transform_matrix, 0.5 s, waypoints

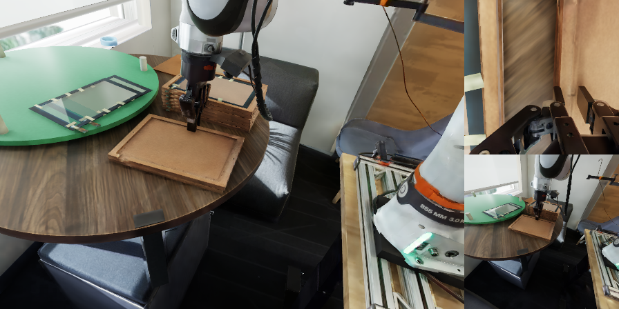R 532 15 31, -2 15 -99, -11 98 15, 22. Camera 295 485 391, 21 -74 -65, -93 -36 12
matrix: -0.994 -0.106 -0.021 0.532 -0.109 0.983 0.151 0.015 0.005 0.152 -0.988 0.031; gripper: 0.022

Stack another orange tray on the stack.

matrix: -0.994 -0.102 -0.027 0.527 -0.106 0.952 0.287 0.028 -0.003 0.288 -0.958 0.028
